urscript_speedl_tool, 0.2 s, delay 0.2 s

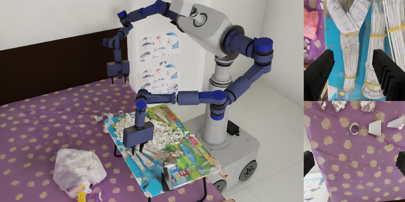R -228 1167 1948, -1 100 -1, -94 -1 -33, 82. L -73 1112 1186, -9 100 -4, 84 10 53, 37. Camera 1452, 0 56 83, 100 0 0

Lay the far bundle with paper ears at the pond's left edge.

speedl(in_tool([0.000, 0.000, 0.000, 0.00, 0.00, 0.00]), a=5) # right
rq_move(0) # right
speedl(in_tool([-0.004, 0.000, -0.003, 0.00, 0.00, 0.00]), a=5) # left
rq_move(139) # left
